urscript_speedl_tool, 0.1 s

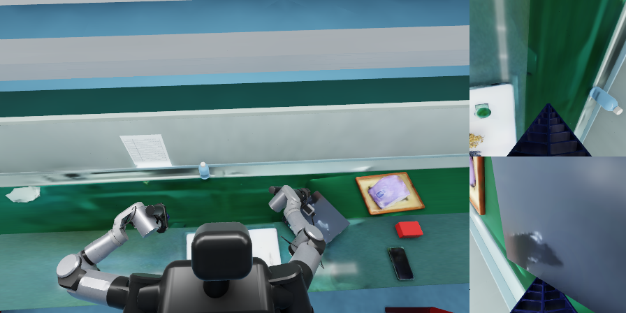R 384 1387 672, 64 71 30, -58 70 -41, 0. L -312 1239 504, 5 92 39, -19 -38 91, 0. Camera 1429, 0 83 56, 100 0 0

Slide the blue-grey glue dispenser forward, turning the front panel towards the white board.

speedl(in_tool([0.052, -0.015, 0.029, -0.02, 0.13, 0.10]), a=5) # right
rq_move(255) # right
speedl(in_tool([0.000, 0.000, 0.000, 0.00, 0.00, 0.00]), a=5) # left
rq_move(255) # left
